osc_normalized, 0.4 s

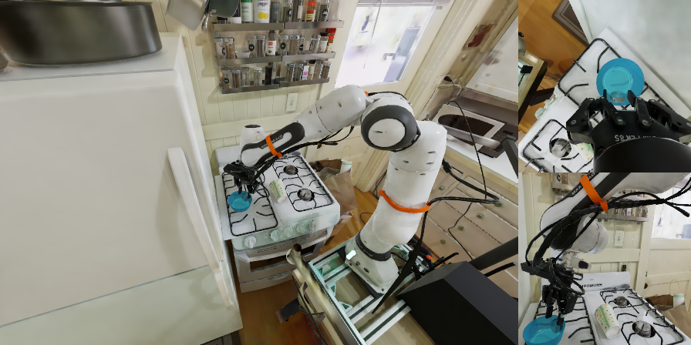R 450 375 113, -13 20 -97, 86 51 -1, 51. Camera -121 582 799, 67 -33 -67, -44 -90 1

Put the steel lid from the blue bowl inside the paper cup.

[-0.006, 0.011, -0.070, -0.003, -0.006, 0.033, -0.18]
